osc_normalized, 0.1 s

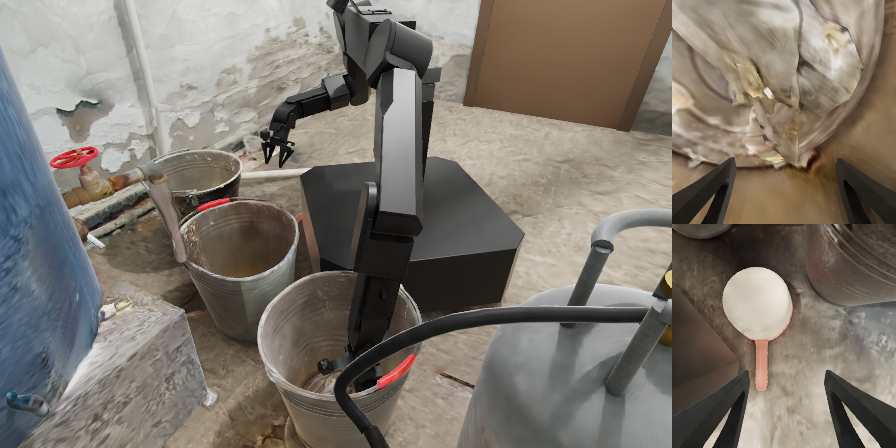R 390 -304 270, 32 37 -87, 76 -65 0, 59. L 240 512 69, -8 -9 -99, 2 -100 9, 76. Base. Camera 423 1119 956, -15 -81 -56, -98 18 0

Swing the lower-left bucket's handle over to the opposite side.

[0.000, 0.000, 0.000, 0.000, 0.000, 0.000, -0.20, 0.002, 0.003, 0.000, 0.000, 0.000, 0.000, -0.54, 0.000, 0.000, 0.000]
